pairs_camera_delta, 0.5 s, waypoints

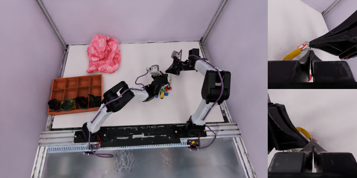R 227 -124 1013, -89 -1 46, 27 -82 51, 2. L 221 -98 1020, 40 -74 54, 73 -10 -68, 2. Camera 947, 0 -47 -89

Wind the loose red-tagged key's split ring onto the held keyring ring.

R: position x=+9 y=-6 z=+8 rotation rx=+2.5 ry=+3.5 rz=-0.4 grip=-2 | L: position x=-4 y=-3 z=+0 rotation rx=+0.4 ry=-0.2 rz=-1.7 grip=-2
